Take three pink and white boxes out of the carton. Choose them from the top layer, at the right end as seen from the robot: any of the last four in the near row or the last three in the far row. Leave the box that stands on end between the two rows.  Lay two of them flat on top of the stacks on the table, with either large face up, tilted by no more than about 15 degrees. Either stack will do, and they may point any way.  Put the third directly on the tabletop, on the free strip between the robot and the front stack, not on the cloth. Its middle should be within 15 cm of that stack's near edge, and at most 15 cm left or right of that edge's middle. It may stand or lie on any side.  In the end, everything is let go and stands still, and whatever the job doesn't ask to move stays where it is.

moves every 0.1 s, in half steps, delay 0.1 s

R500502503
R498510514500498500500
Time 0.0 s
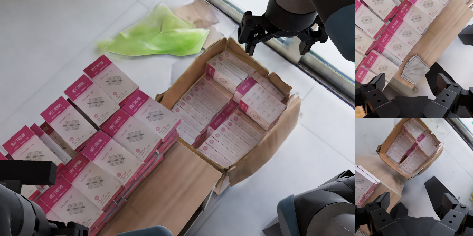C570 R551664341502600498600498501085 L457665258501600497600499499085

R495524529500496500500
R492538546502492499500
R491554557502492499500
R491568567502490499500
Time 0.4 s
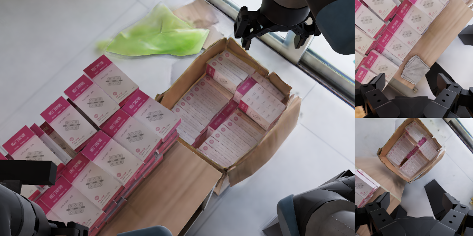C570 R549670349502600500600498505085 L457665258501600497600499499085

R491584574500488497500
R490596580500484497500
R493610583502484496500
R496622581502482496500
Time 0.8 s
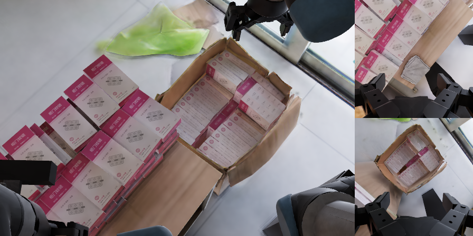C570 R547686364503600502599496514085 L457665258501600497600499499085

R501632577502482496500
R503642570500480497500
R507650562502480496500
R513656550502478496500
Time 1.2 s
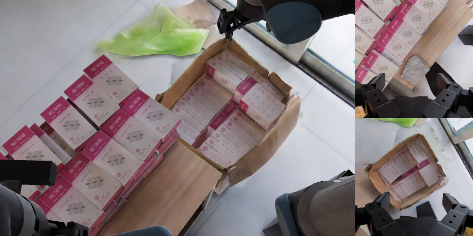C570 R547710379505600505596494526085 L457665258501600497600499499085

R517660540501478494500
R523660527501478494500
R525660513501478494500
R529656498501478494500
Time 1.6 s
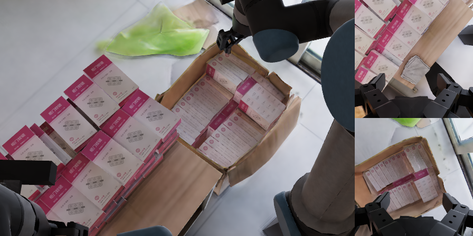C570 R550739386507599508591490540085 L457665258501600497600499499085

R532650486501478494500
R533642475501478494500
R536632465501478494500
R536620455500480493500
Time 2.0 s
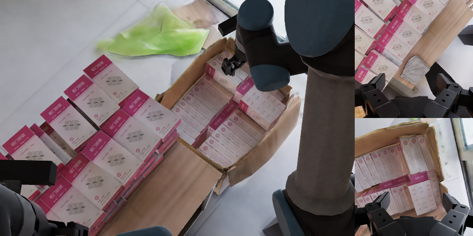C570 R555765383509599511584487552085 L457665258501600497600499499085

R536608448500480493500
R535596443500482493500
R534584442500482493500
R533572440500484493500
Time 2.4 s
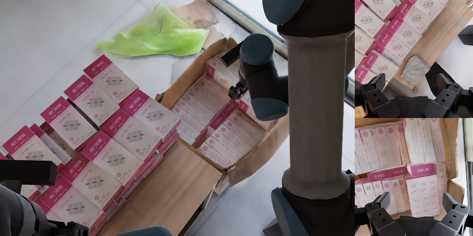C570 R561782375512598513577482562085 L457665258501600497600499499085

R528562441499484496500
R528552444499486496500
R524540449498488497500
R521532454499490496500
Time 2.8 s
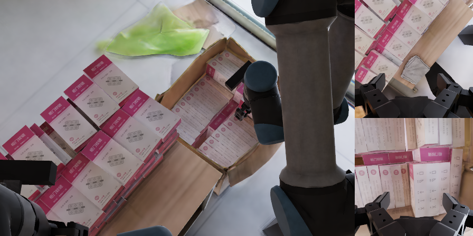C570 R566792366513598515570480569085 L457665258501600497600499499085

R515524461498492497500
R511518469498494497500
R509510478
R505504486
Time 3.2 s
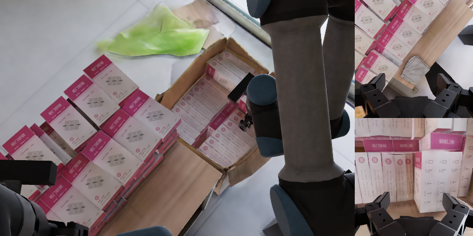C570 R567795361514598516567479571085 L457665258501600497600499499085

R503502490
R501502492
R502502493
R502500493
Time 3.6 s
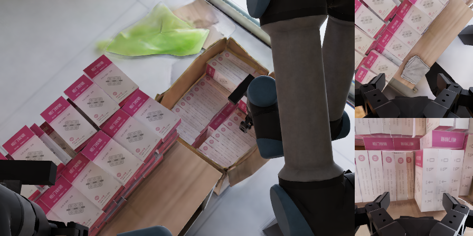C570 R568796361514598515567479572085 L457665258501600497600499499085

R501500494
hold
hold
hold
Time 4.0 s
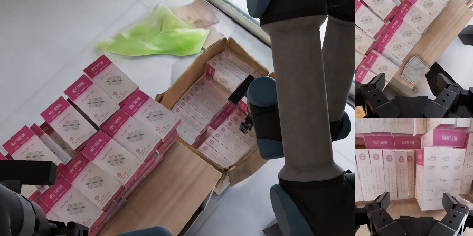C570 R568796360514598515567479572085 L457665258501600497600499499085

R491508502
R482516503
R476522505
R476522505500502500500
R475520507
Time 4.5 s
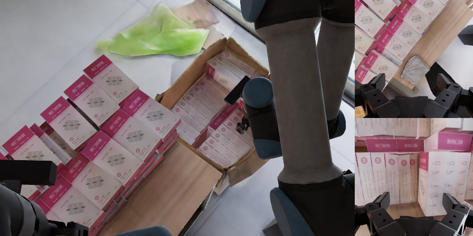C570 R565799361514598515567479571085 L457665258501600497600499499085

R476516505
R485520504
R494524502
R498526501
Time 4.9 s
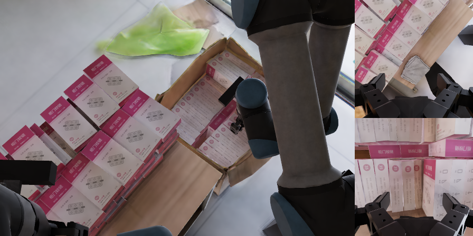C570 R562802361514598514567480571085 L457665258501600497600499499085

R498522501
R492514496
R487508490
R482502486
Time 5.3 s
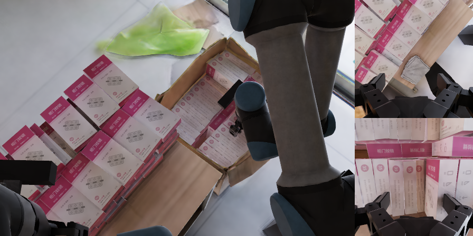C570 R561805360515598515567479571085 L457665258501600497600499499085

R484502485
R490500490
R490500490
R489500488
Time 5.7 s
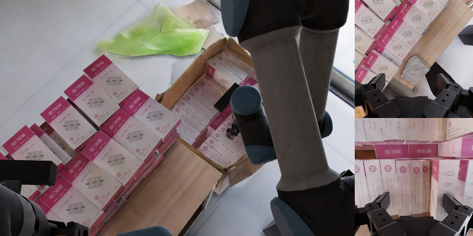C570 R559805358515598515567479571085 L457665258501600497600499499085

R489500488
R490498490
R491498492
R490496490
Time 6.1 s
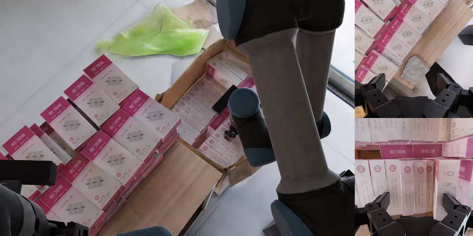C570 R557805356515598515567479571085 L457665258501600497600499499085

R492498493
R491492492
R488488491
R490478493
